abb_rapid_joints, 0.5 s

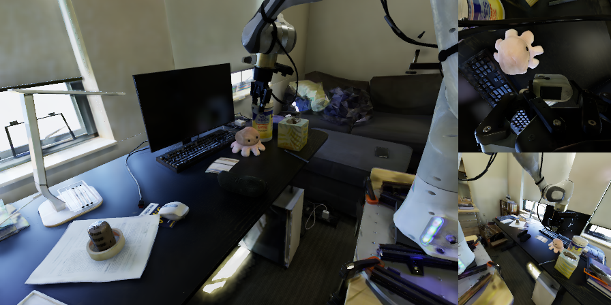R joints -1 21 -27 -110 22 133 -93, 584 -272 236, 14 4 -99, -79 60 -9, 61. Camera 154 598 499, 51 -74 -44, -84 -54 -5
MoveAbsJ [-1.5,21.0,-27.2,-110.0,22.2,133.1,-92.7], vmax, fine, tool0;
g_MoveTo 61.0;

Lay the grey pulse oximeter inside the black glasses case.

MoveAbsJ [3.3,13.4,-16.9,-132.0,23.6,146.3,-110.9], vmax, fine, tool0;
g_MoveTo 20.4;
